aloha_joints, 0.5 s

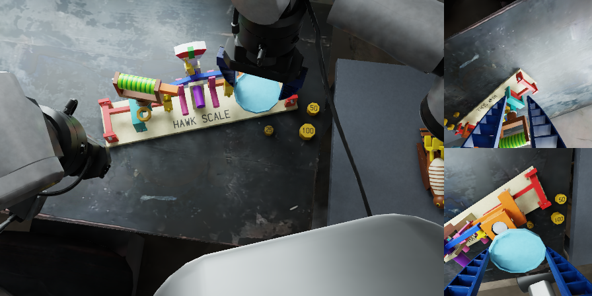R joints -76 -40 58 -71 -81 91 -14, 427 -126 139, -7 2 -100, -51 -86 1, 80. L joints -76 69 -74 -121 -110 -71 60, 381 174 163, 26 -2 -97, 67 73 16, 31. Camera 126 7 869, 28 -7 -96, -23 -97 0
[-1.332, 1.209, -1.299, -2.105, -1.927, -1.244, 1.051, 0.30, -1.322, -0.699, 1.015, -1.245, -1.405, 1.586, -0.246, 0.78]

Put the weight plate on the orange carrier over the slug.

[-1.332, 1.209, -1.299, -2.105, -1.927, -1.244, 1.051, 0.30, -1.320, -0.680, 1.015, -1.196, -1.402, 1.570, -0.278, 0.38]
